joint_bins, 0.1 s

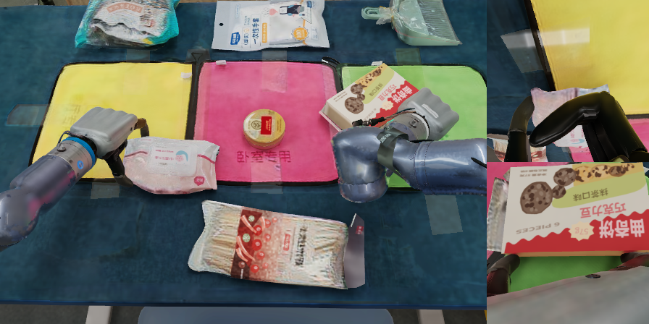R joints 64 -106 30 -69 12 89 -38, 490 -245 30, 41 30 -86, 59 -80 0, 104, tips 4 67 145, 4 161 145, -14 84 91, -31 83 84, -45 82 69. L joints -39 -80 -11 -93 40 49 40, 417 224 30, -6 -40 -92, 99 -13 0, 91, tips 11 73 137, 21 152 144, 32 81 98, 42 80 77, 56 83 63. Camera 8 -1 695, 52 4 -85, 2 -100 -3

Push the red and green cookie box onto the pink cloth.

123 137 121 124 120 110 126 255 128 128 128 128 128 128 128 128 128 128 128 128 128 128 128 122 124 128 129 124 128 132 127 128 128 128 128 128 128 128 128 128 128 128 128 128 128 128
